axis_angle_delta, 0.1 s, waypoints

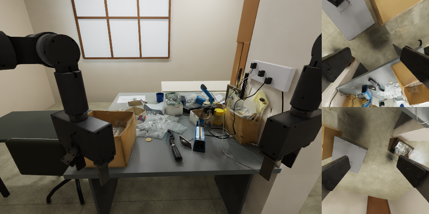R 444 -312 311, 1 0 -100, 42 -91 0, 86. L 441 179 304, 0 1 -100, 50 86 1, 86. Base. Head 0 25. Camera 139 -3 625, 91 0 -41, 0 -100 0

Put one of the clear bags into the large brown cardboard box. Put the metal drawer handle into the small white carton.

right position: 0.0 0.0 0.0; rotation: 0.52 -0.73 -0.44 0.3
left position: 0.0 0.0 0.0; rotation: -0.83 -0.40 0.39 0.7
base: 1.0 -0.2 0.2
